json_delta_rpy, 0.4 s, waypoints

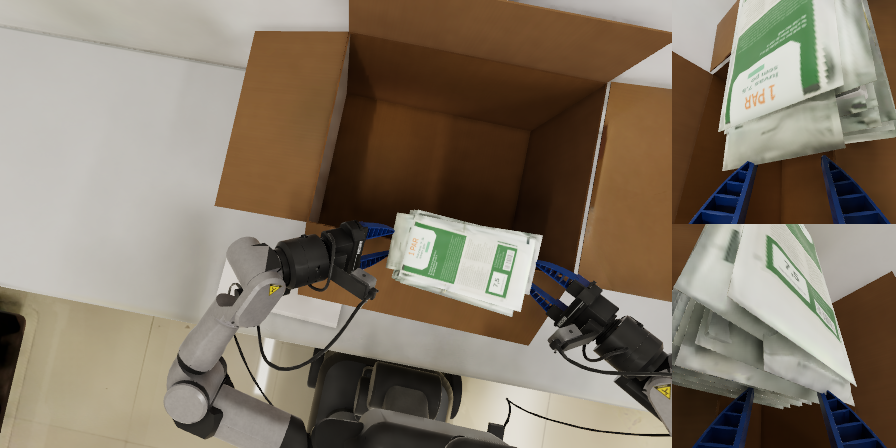R 420 -118 508, 50 79 -37, 64 -4 77, 49. L 426 176 505, 36 -80 -48, -79 1 -62, 50. Camera 371 249 1450, 8 3 -100, 19 -98 -2

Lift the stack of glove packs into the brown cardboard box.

{"right": {"position": {"x": 91.0, "y": -10.4, "z": -11.2}, "rotation": {"roll": -8.0, "pitch": 0.1, "yaw": -8.1}, "grip": 0.49}, "left": {"position": {"x": 93.3, "y": -32.7, "z": -5.1}, "rotation": {"roll": 8.4, "pitch": -1.3, "yaw": 5.7}}}
